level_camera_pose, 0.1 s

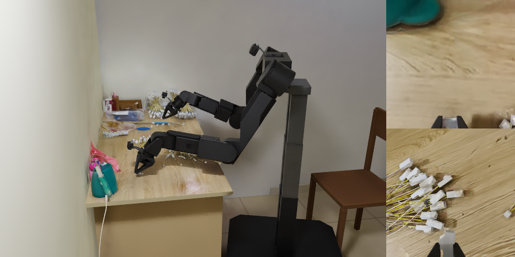R -162 674 2032, -71 70 -9, 17 30 94, 9. L -249 757 1528, -56 82 -13, -20 2 98, 9. Camera 798, 0 34 94, 100 0 0
R460668758429570491517530594009 L438689632444582487480502598009

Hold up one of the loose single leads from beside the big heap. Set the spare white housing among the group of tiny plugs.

R454665752423562483512540591000 L440688632442581495496503600000
